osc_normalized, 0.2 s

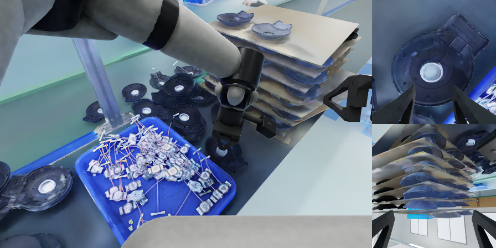R 324 -243 262, 77 4 -63, -3 100 4, 89. L 392 -52 60, 0 1 -100, -94 33 1, 42. Base. Camera 64 60 466, 70 -1 -72, 0 -100 0

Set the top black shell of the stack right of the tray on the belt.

[0.000, 0.000, 0.000, 0.000, 0.000, 0.000, -0.98, -0.021, -0.016, -0.085, -0.004, 0.018, 0.132, 0.04, 0.000, 0.000, 0.000]
